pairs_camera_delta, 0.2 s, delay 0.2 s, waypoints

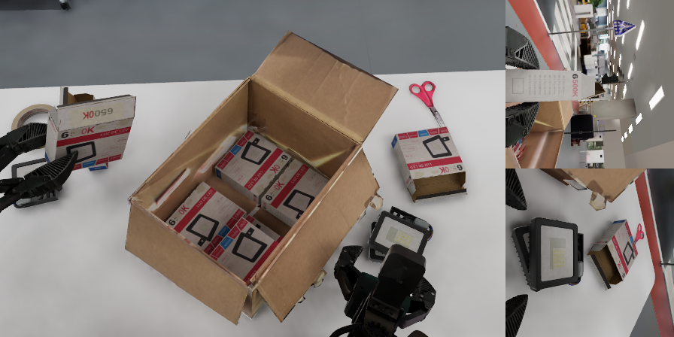R 236 152 832, 38 -34 86, 88 41 -23, 94. L -261 -34 685, 87 -44 21, 49 80 -35, 37. Camera 838, 0 -48 -88

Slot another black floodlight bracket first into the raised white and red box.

R: position x=+3 y=-4 z=+3 rotation rx=+0.0 ry=-0.1 rz=+0.0 grip=+1 | L: position x=+1 y=-1 z=-1 grip=-17
